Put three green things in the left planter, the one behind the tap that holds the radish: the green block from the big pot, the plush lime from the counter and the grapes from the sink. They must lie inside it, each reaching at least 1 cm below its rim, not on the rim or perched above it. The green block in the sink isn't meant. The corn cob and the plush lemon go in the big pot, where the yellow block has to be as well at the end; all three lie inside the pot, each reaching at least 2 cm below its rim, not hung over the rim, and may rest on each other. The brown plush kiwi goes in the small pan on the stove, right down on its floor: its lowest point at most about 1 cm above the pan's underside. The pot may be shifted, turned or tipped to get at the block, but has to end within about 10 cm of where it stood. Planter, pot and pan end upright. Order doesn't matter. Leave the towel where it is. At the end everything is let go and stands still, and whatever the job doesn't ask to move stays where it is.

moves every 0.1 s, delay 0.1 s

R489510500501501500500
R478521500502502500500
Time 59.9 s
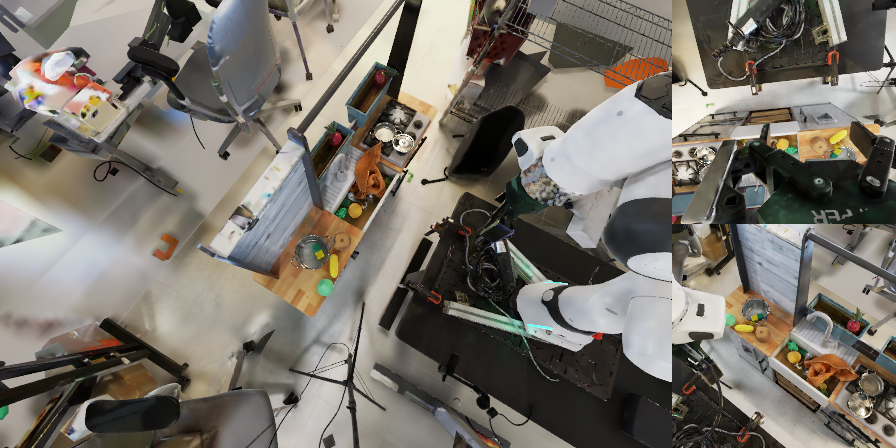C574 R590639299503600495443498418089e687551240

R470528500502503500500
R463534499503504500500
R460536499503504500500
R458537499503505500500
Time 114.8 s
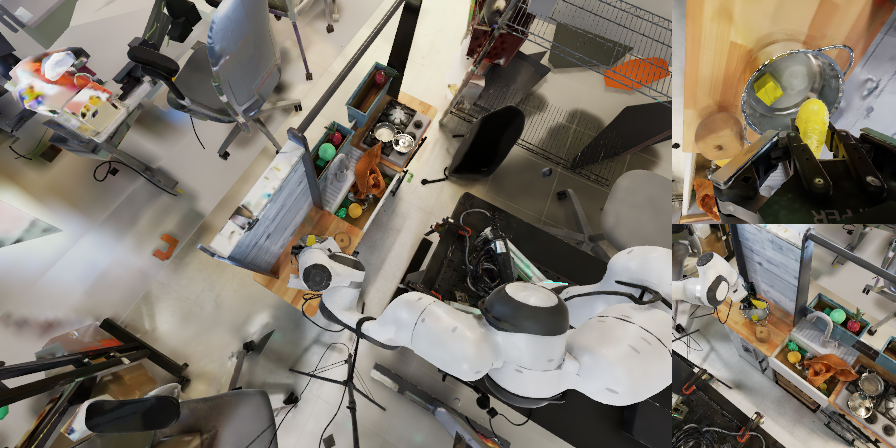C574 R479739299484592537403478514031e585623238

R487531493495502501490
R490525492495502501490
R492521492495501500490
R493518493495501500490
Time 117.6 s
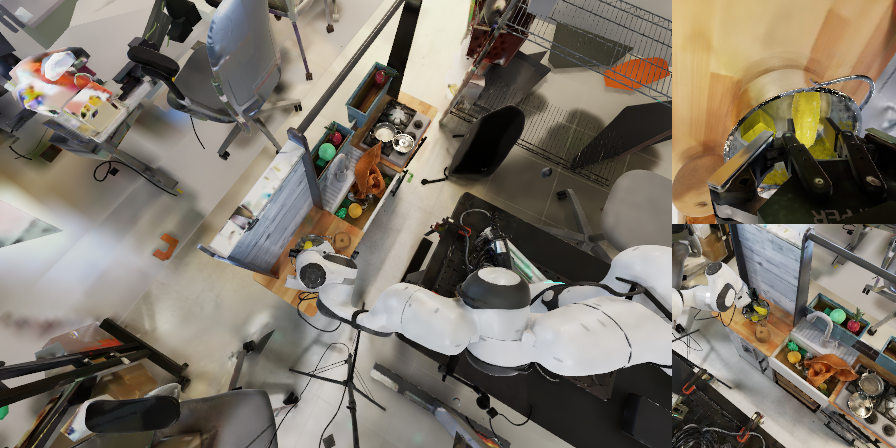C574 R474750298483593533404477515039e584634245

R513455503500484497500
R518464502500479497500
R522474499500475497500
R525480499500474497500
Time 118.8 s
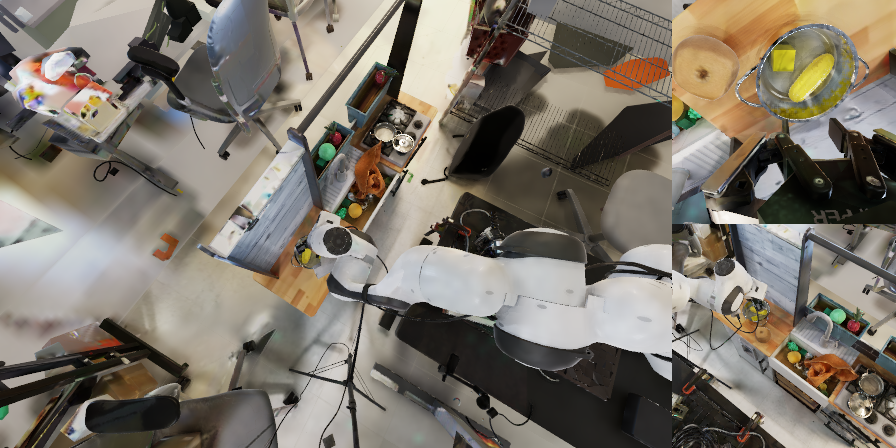C574 R481732305470594517419485443051e588607260

R527489498502472499508
R527490497502472499500
R526492497502472499507
R526493497502472499500
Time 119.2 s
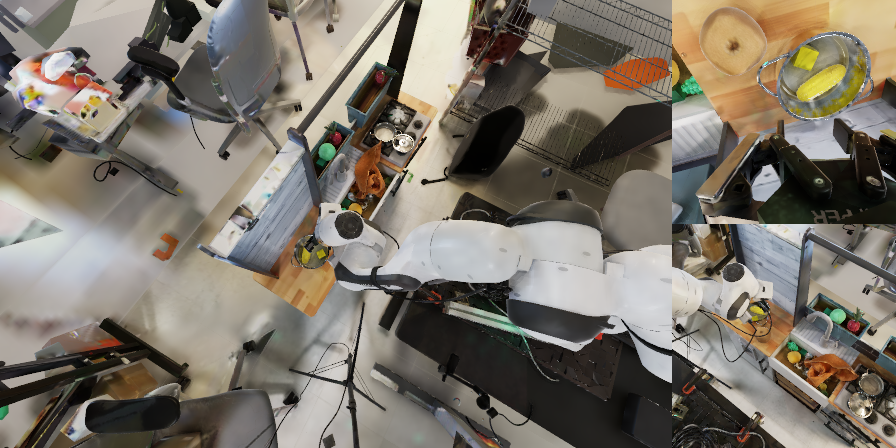C574 R484730307467594511436487424059e591602269

R526494497502472500508
R526494497503472500500
R526496496503472500508
R526497495503472500500
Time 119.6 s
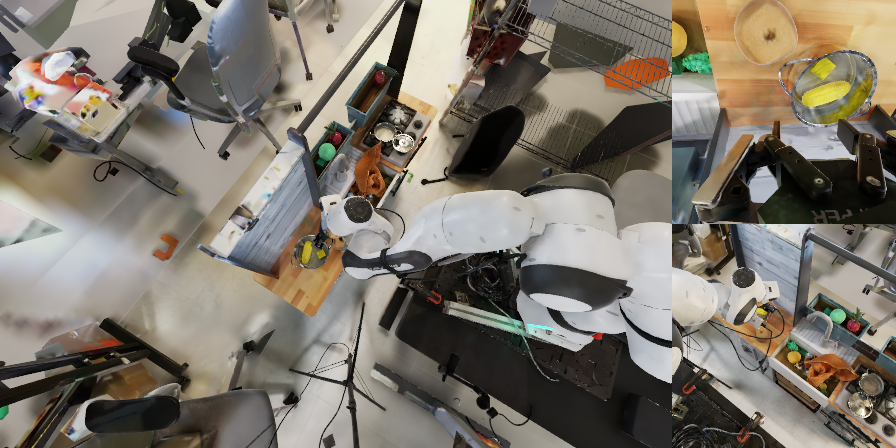C574 R488729310466594503460489409068e595599280

R525498494502472501508
R526499494502471500500
R526500494502471500507
R527501493502471499500
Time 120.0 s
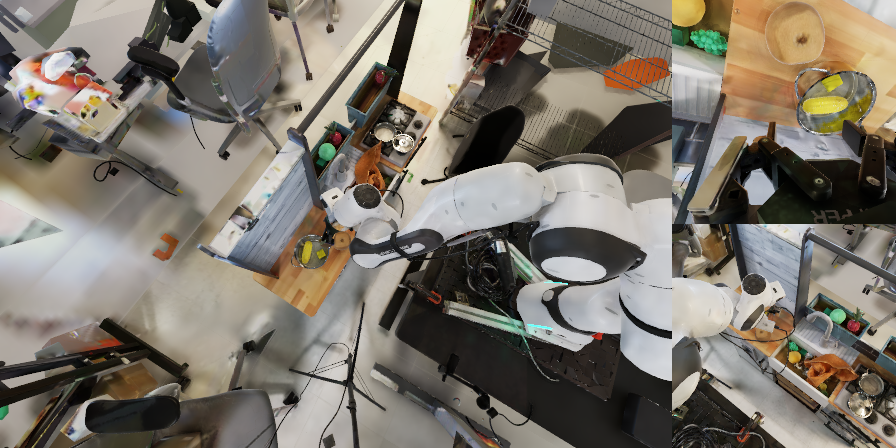C574 R493728313464593495491492401077e602597291

R526503492502471499508
R525504491502471499500
R524506490501471500508
R523509490501471500500
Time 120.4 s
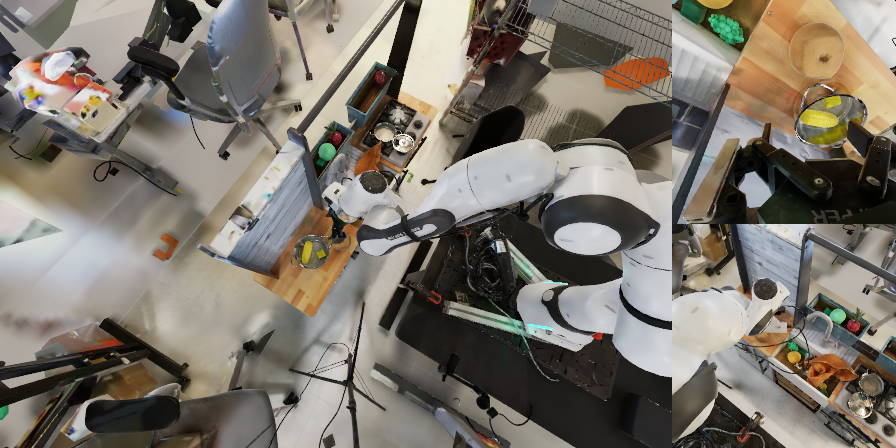C574 R498727316466594489516495401086e607597298

R523511490501471501500
R522513490501471501500
R521515489500471501500
R520515489500471501500
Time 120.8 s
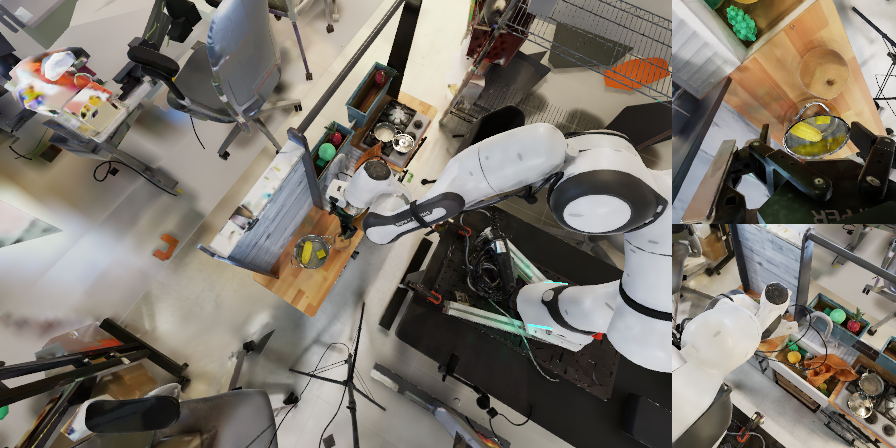C574 R503728318469594482543497410089e613598305

R518516489500471501500
R516516490499471501500
R513518489499472502500
R510518489499475502500
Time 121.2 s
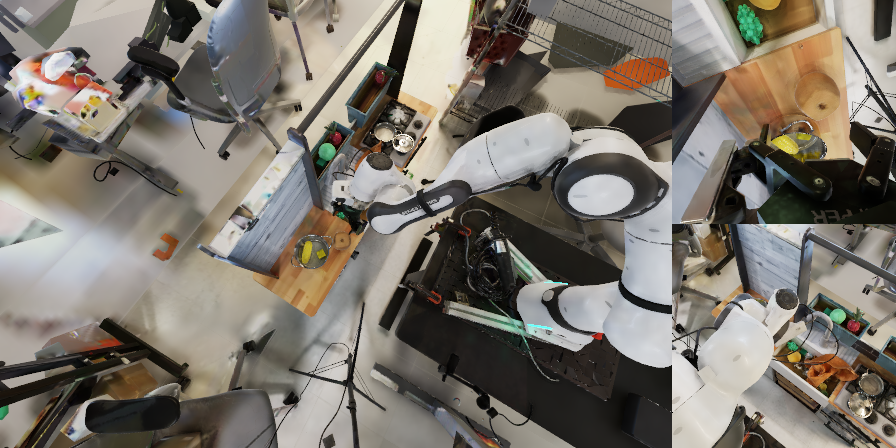C574 R509730320474594476567499426089e617601311

R508518487499479502500
R505518485498482501500
R502517483498484501500
R500517483498485501500
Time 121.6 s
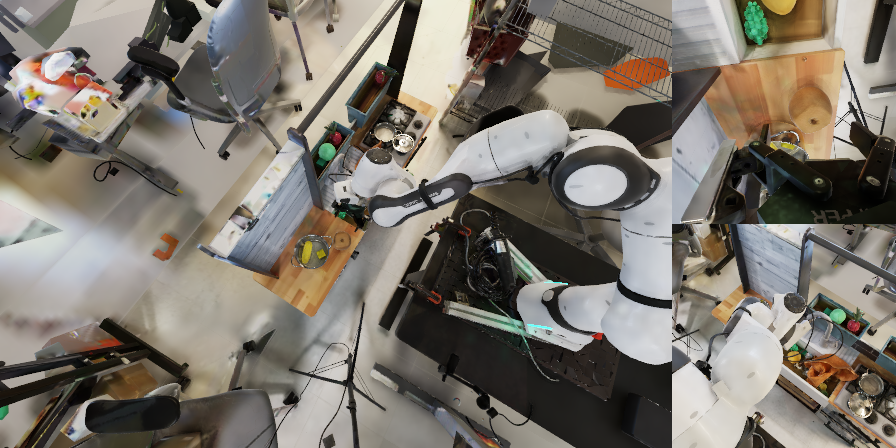C574 R513734321478593471581501441089e619605314

R500517483498486501500
R500516483498488500500
R500513483498491500500
R499510483498494500500
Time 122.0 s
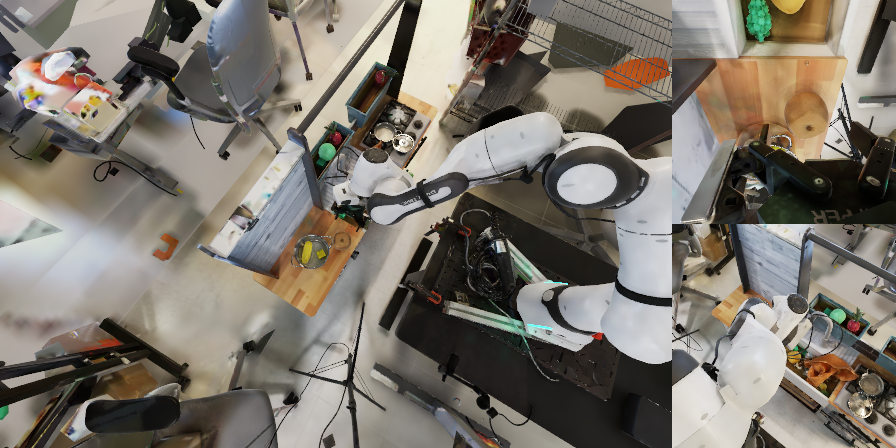C574 R513737321481593469588502452089e619608315

R498508483498496500500
R499507483498497500500
R499507483
R500506485
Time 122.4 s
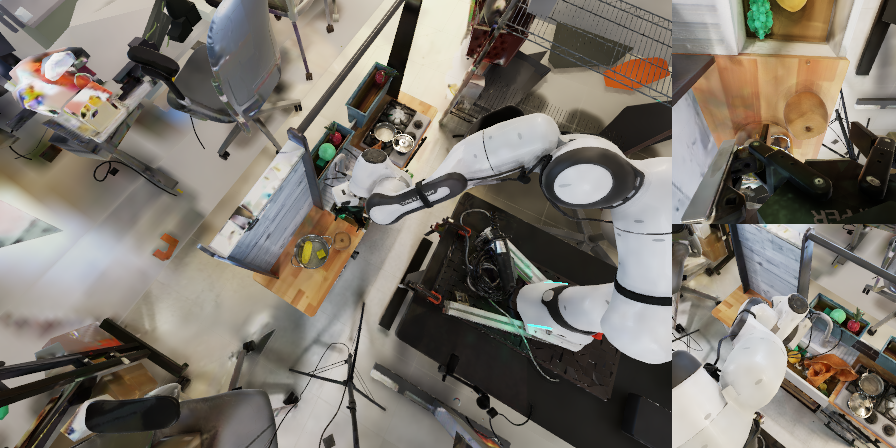C574 R513737320481593468589502454089e619610315

R500505489
R501502494
R501500498
hold
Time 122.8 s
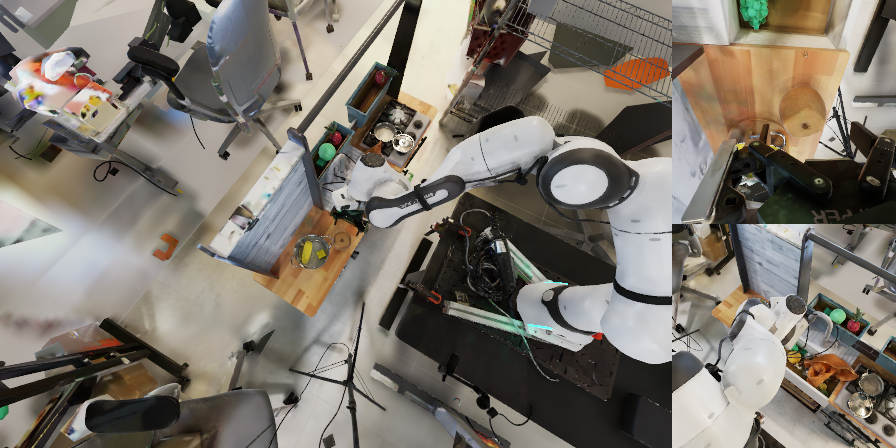C574 R513739316482592466589501455089e619611316

hold
hold
hold
hold
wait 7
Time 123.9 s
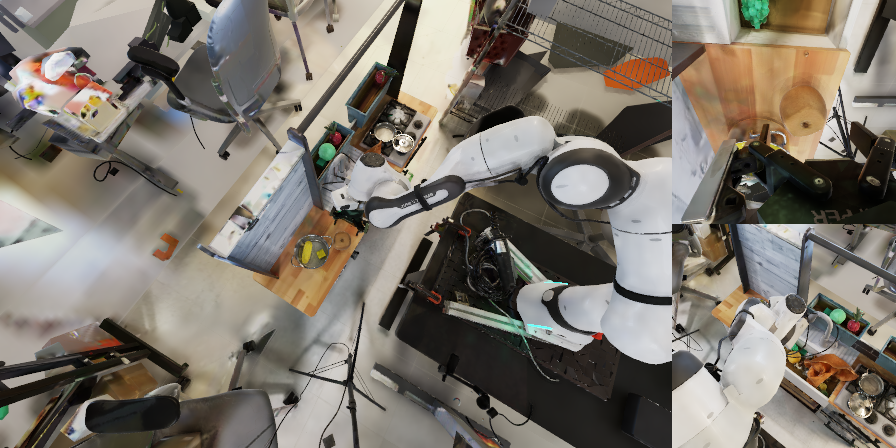C574 R513738316482592466589501455089e619611315

hold
hold
hold
hold
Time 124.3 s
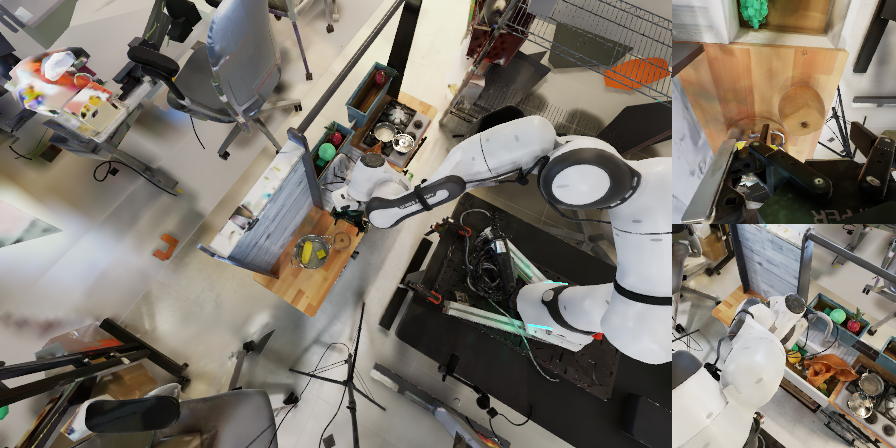C574 R513738316482592466589501455089e619610315

hold
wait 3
R493512493499506498500
R488523487498511497500
R487532482498512496500
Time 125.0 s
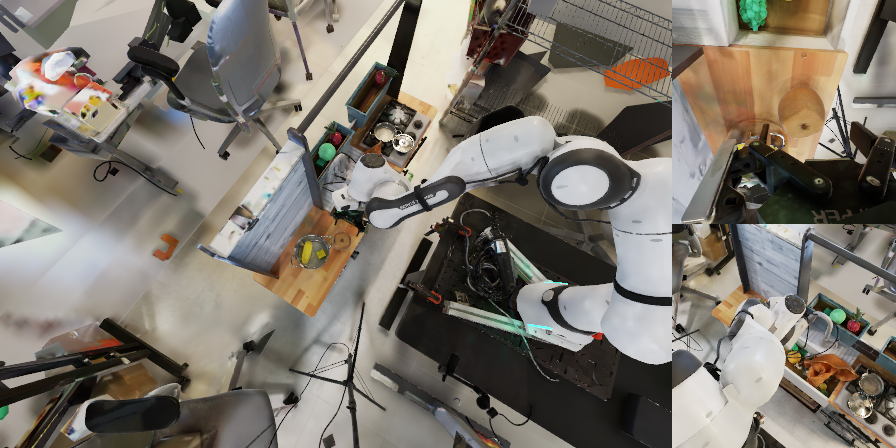C574 R513739316483593467589500454089e618611315

R486537479497512497500
R486536482497509499500
R487533488497507500500
R488528493497505501500
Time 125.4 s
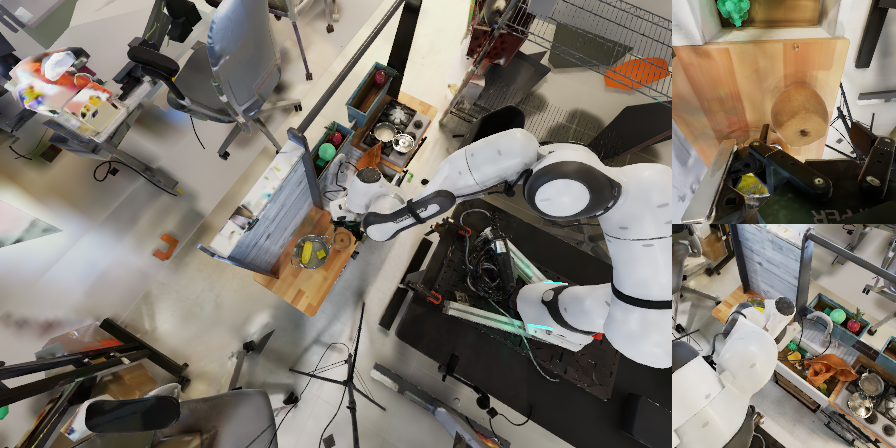C574 R512748309483594469585497447089e613614312

R489524496497504501500
R489520497497504501500
R489518498497504501500
R489516498498503501500
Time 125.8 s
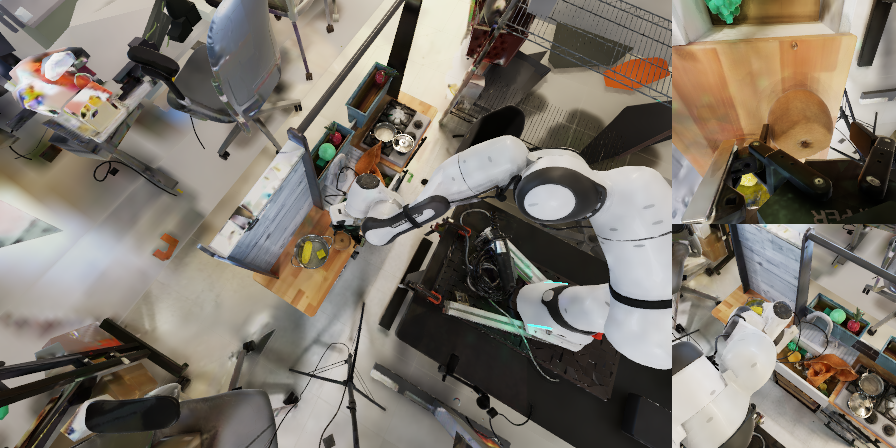C574 R512753308483593468584497446089e612618312

R489515498498503501500
R490514497498503501500
R491513497498503500500
R491512498498503500500
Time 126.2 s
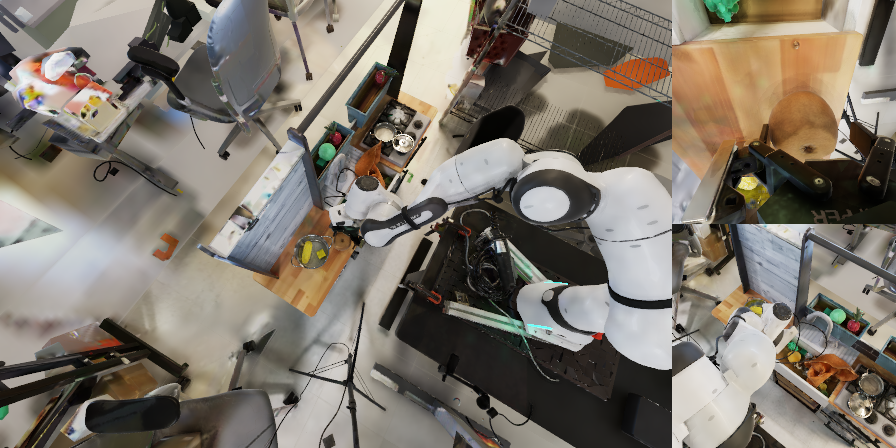C574 R511755308483593468584497446089e611619311

R492511499498503500500
R492509499498503501500
R492508500498503501500
R493508500498503501500
R494507499498503500500
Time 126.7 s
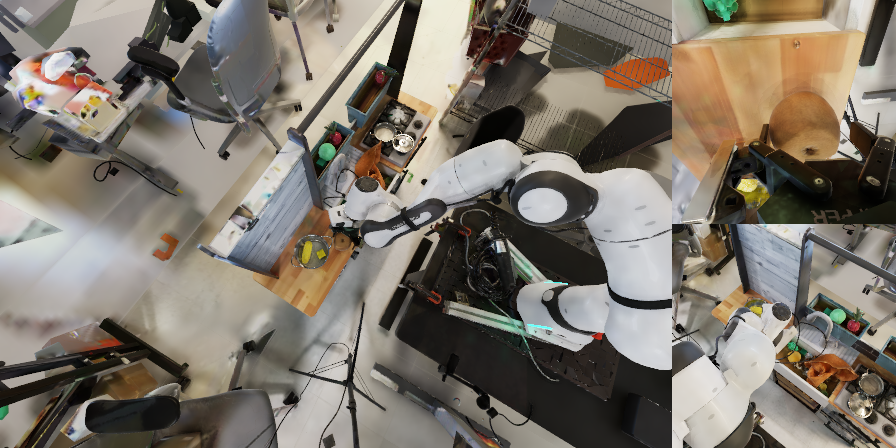C574 R511755307483593468584497446089e611620311

R494507499498503500460
R494505498498502500460
R495503498498501501460
R495501498498501501460
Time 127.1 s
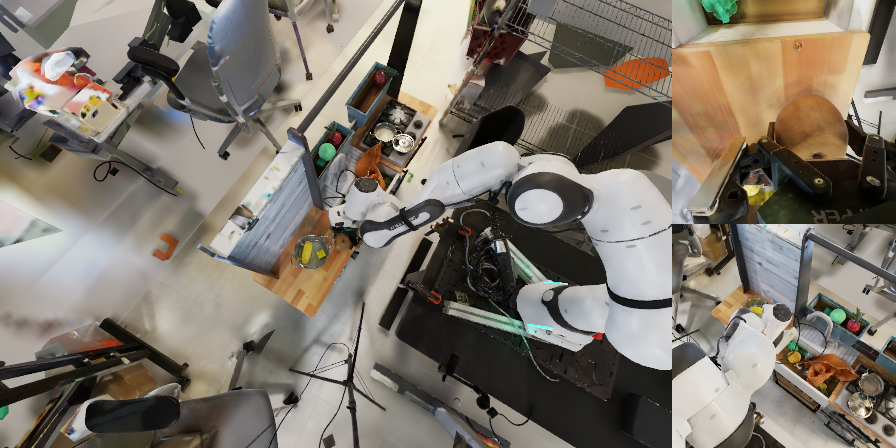C574 R510757308482593468583497444073e611622311

R497500498498501500460
R497500498499500500460
R499500498499500500460
R500500498499500500460
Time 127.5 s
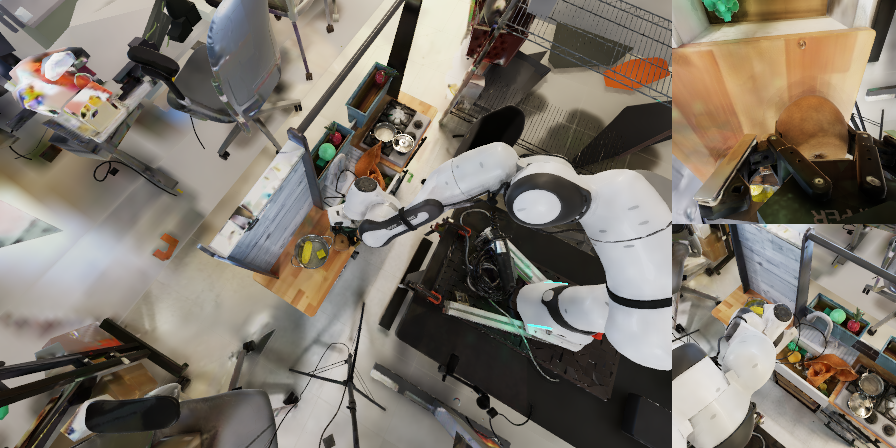C574 R509757308481593468582497443064e610622311

R501500498
R501500498
R502500499
R502500499
R508495502
R514490505
R519478510
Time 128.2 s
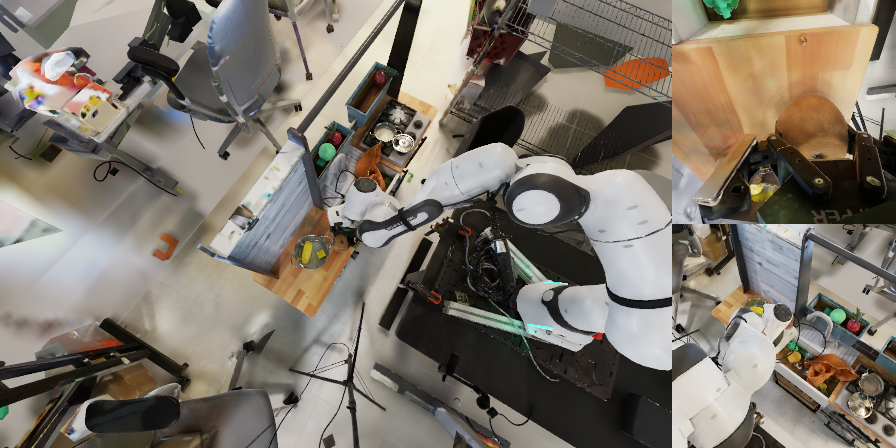C574 R509757308481593467582497443064e611622312

R524466514
R526449518
R527436520501497499490
R524447513501496499490
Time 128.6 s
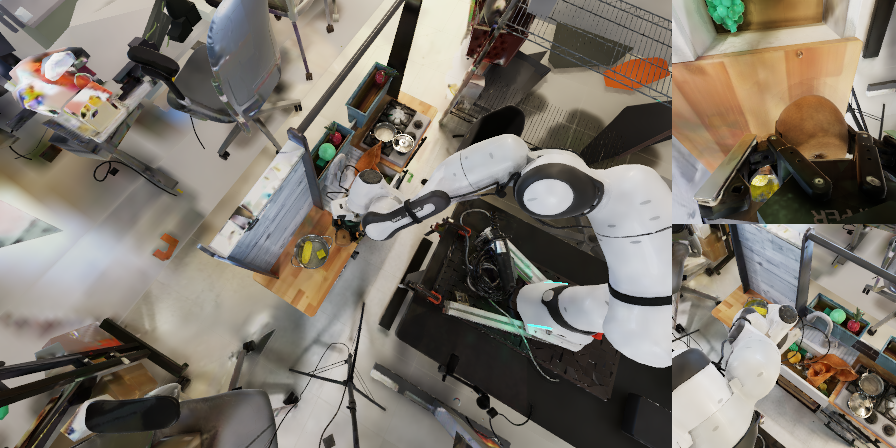C574 R511751312479592466581497441063e615619314

R521463505502496498490
R518481498502496498490
R515492493501496499490
R513496494501497499490
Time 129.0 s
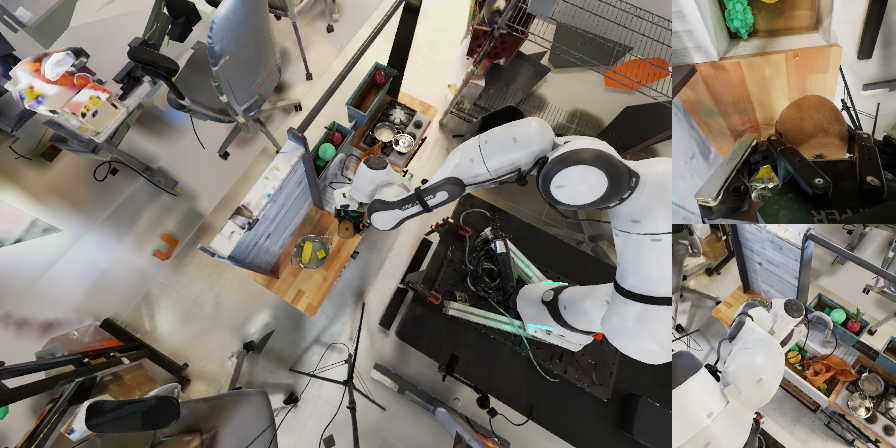C574 R514740316480592467581496442063e619610315

R512495497
R510494500
R507494503
R505496503
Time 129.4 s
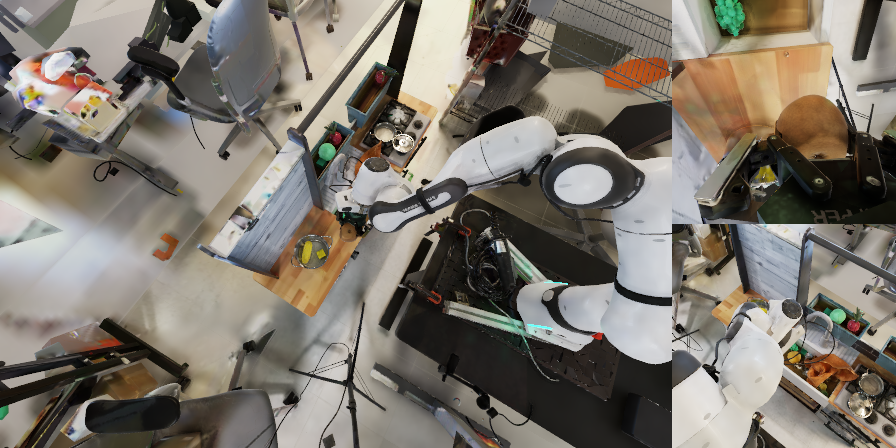C574 R516740314482592466582495443063e619609315

R502499503
hold
R498502500
R497503500
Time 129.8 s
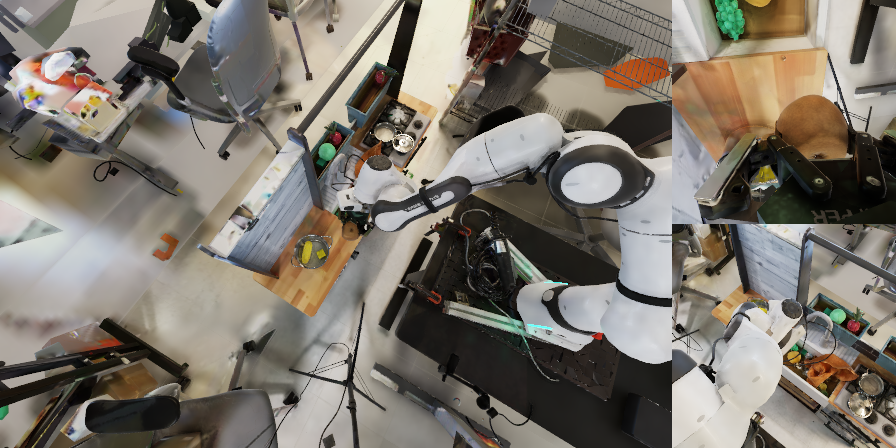C574 R517739315482593467583496444063e620606315

R497502500
R497502500
R497502500
R497502500
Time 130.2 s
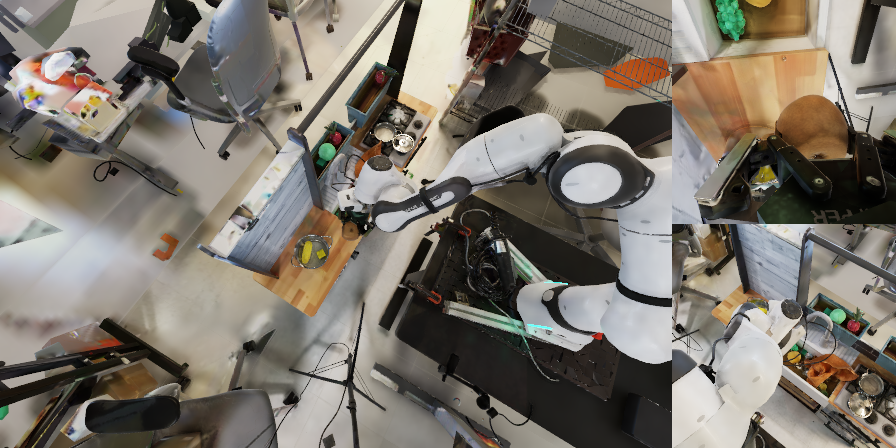C574 R517739314482593467583496444063e620606315

R497502500
R497502500
R497501500
R498501501
R498501501
R498501501
R498501501
R498501501
R498501500
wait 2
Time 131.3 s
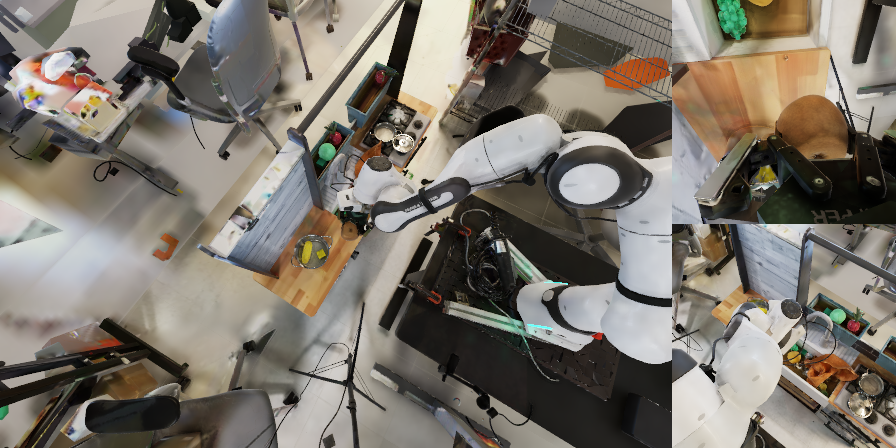C574 R517739315481593467583497444063e620607315

hold
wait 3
R506496514500507500490
R511492527500513500490
R512491528500513500490
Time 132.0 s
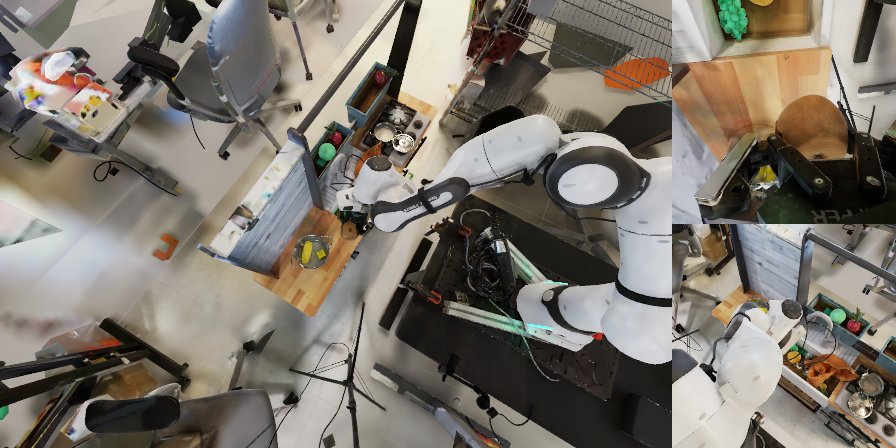C574 R516739316480592467581497442063e620607315

R516489535500516499490
R518487538500519499490
R517487534500518499490
R520487536501520498490
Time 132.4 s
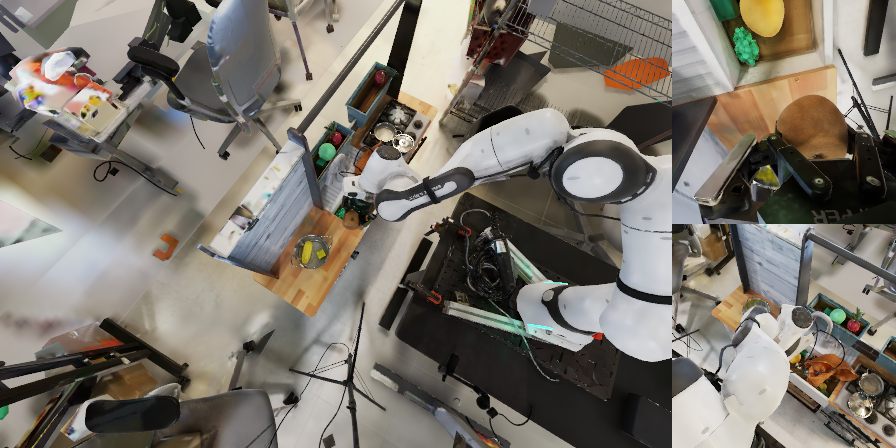C574 R519738327475592470571497430063e623607317

R522487537501522498490
R520488530501519498490
R522488531500520498490
R523488533500522498490
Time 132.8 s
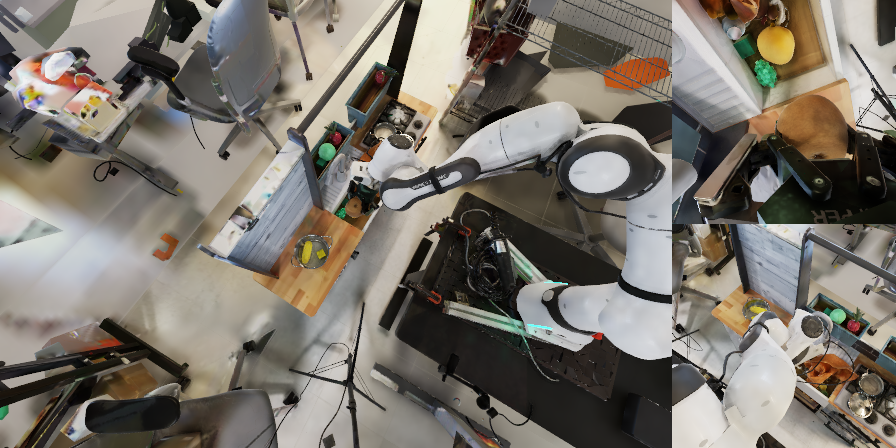C574 R522736339470592476557497418063e626605319

R521489527500518499490
R523489530500520499490
R523490532500522499490
R521491525500518498490
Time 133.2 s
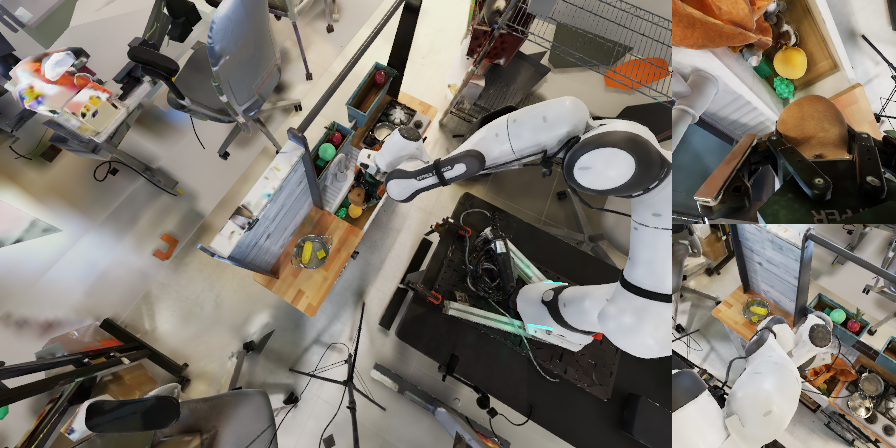C574 R525735351465592483537497407063e629604320

R522491528500520498490
R522490531500522498490
R519491525500518498490
R520491529500520498490
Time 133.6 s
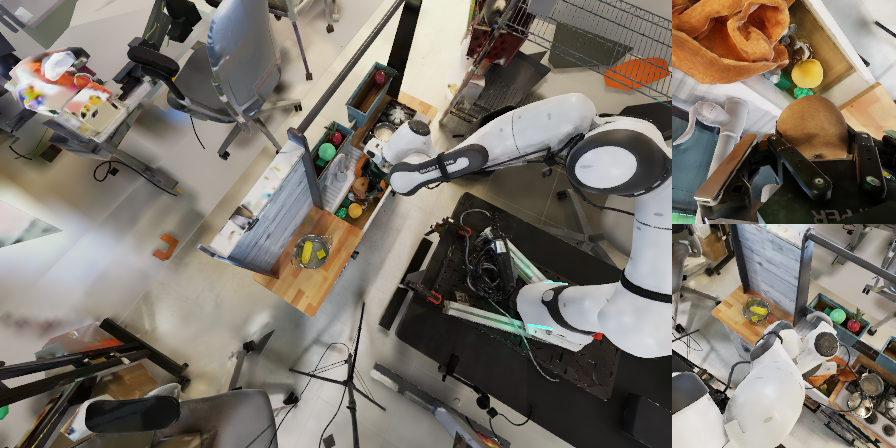C574 R530734361463592490519497402063e630603320

R520491533500522499490
R516492527500518499490
R517493531500520499490
R516494535500522499490
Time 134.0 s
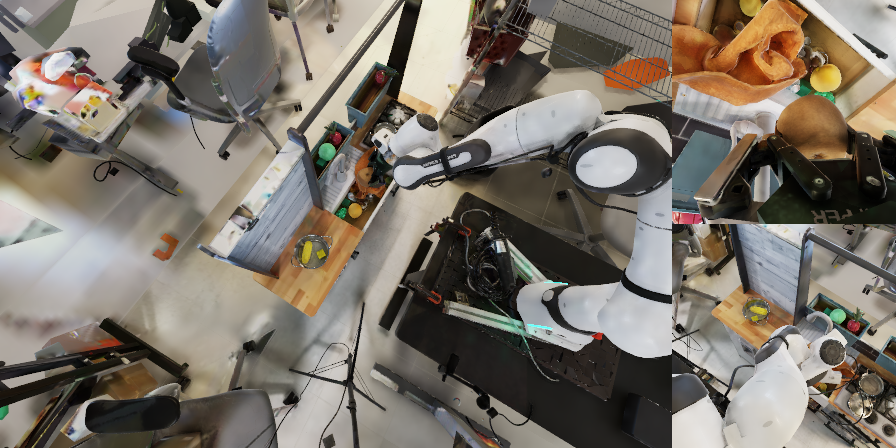C574 R533733370462592496503496400063e631602320

R513494528500519499490
R514495532500520499490
R514495535500522499490
R512496530500518499490
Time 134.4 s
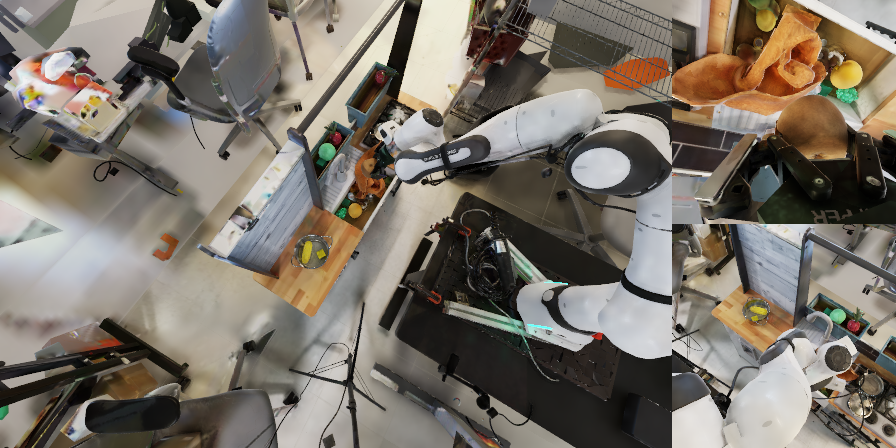C574 R537733380462592503484496401063e630602320

R513497533500519499490
R514498537500522499490
R512499532500519500490
R512501536500520500490
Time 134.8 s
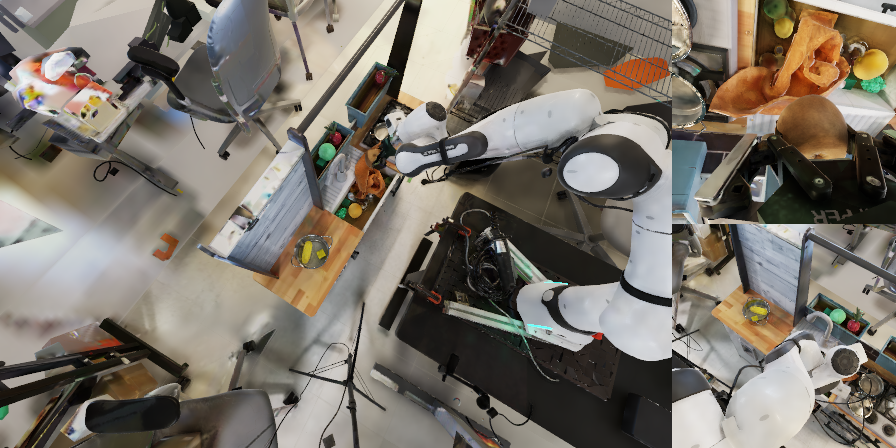C574 R541732390464593510466497406063e629603319

R513504539500521500490
R511506536500519500490
R512508538500520500490
R512509541499521500490
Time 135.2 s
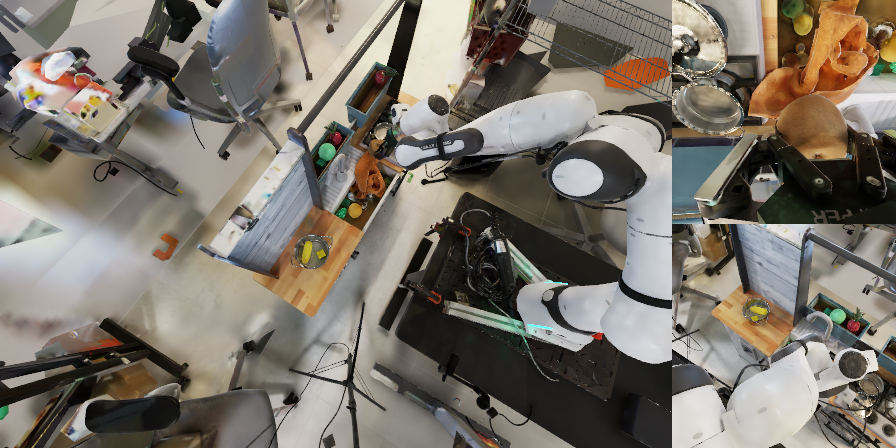C574 R545731400466593517450497414063e627605319

R512509539499520500490
R513511541499520500490
R514513543498520500490
R514513543498520500490
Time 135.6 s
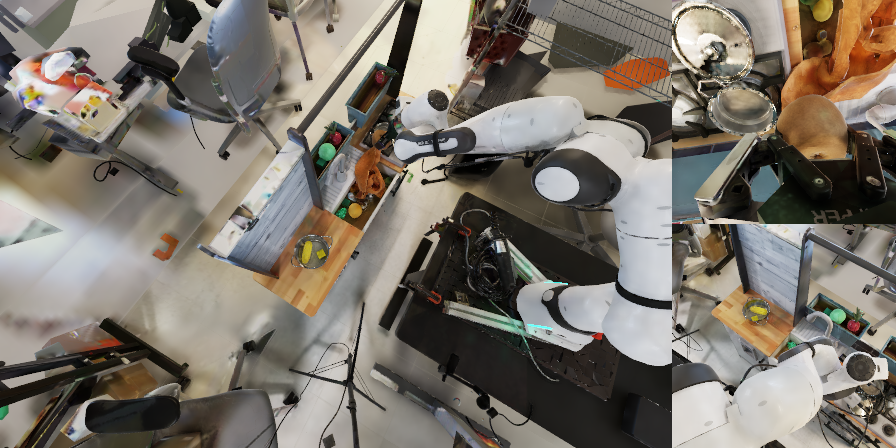C574 R549733413470592524433497426063e624612319

R514516545498519500490
R514517545499518500490
R513518542499517500490
R511517536499515500490
